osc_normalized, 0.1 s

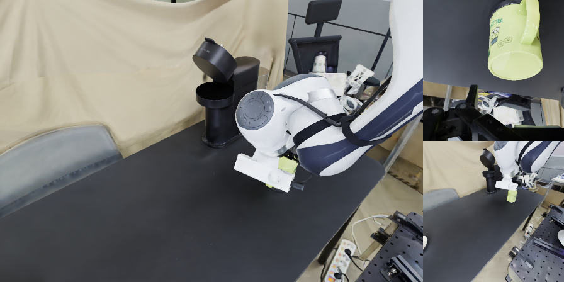R 471 -93 177, 17 -62 -76, 96 29 -3, 84. Camera 175 404 663, 61 -48 -63, -62 -78 0

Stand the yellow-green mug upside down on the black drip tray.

[0.001, -0.003, 0.003, 0.000, 0.000, 0.000, -1.00]
